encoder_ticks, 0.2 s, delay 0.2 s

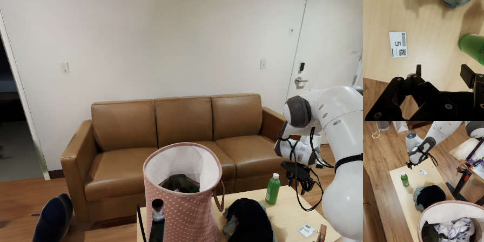R joints -30 58 -18 -97 34 150 22, 478 427 193, 1 2 -100, 1 100 2, 68. Camera -488 -64 953, 43 82 -37, 89 -46 0
1712,2706,1839,943,2430,3759,2302,68

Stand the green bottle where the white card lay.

1776,2686,1793,1040,2373,3622,2417,68
